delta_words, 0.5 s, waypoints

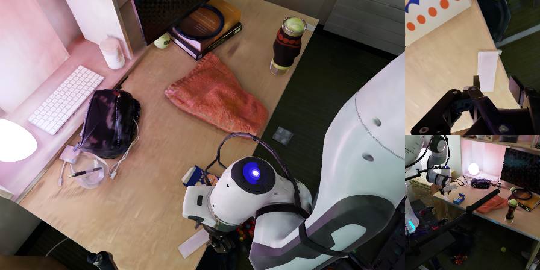R 14 738 82, -21 97 -15, 58 0 -82, 47. Camera 804, 1 89 45, 100 -1 0

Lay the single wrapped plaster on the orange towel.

R left 17 down 60 near 9 tipaway 0 open 1
